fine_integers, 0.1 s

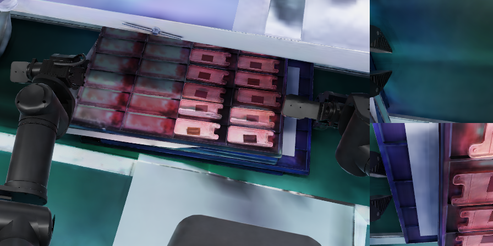R 691 -159 26, 56 10 -82, 83 -2 56, 30. L 668 445 27, 57 -4 -82, 82 8 57, 30. Camera -52 19 990, 55 12 -83, 22 -98 0
69060,-15917,2588,19002,19247,6909,3007,66768,44517,2694,17859,19167,5195,2980

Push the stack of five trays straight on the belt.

68960,-15062,2806,18856,19310,7008,3000,66866,42700,2591,17910,19021,5033,3000
